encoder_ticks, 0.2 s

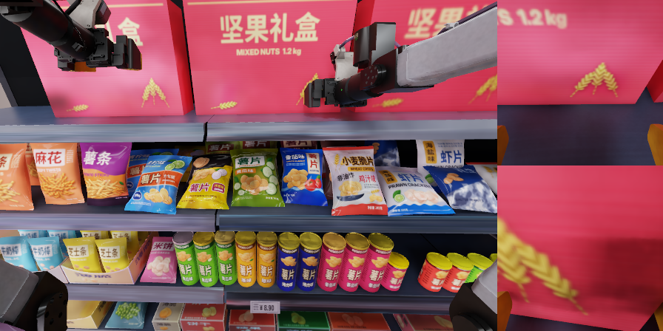R joints 9 88 73 2 -1 0, 492 -199 43, 95 18 -24, 18 -98 -1, 93. L joints 9 73 89 -39 9 3, 379 317 131, 92 -1 -39, 0 -100 1, 93. Camera -132 -7 111, 91 5 -40, 4 -100 -2
2154,3055,2874,2071,2032,2046,93,2153,2881,3062,1600,2148,2086,93

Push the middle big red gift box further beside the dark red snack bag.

2186,3030,2849,2070,2052,2051,93,2153,2881,3062,1600,2148,2086,93
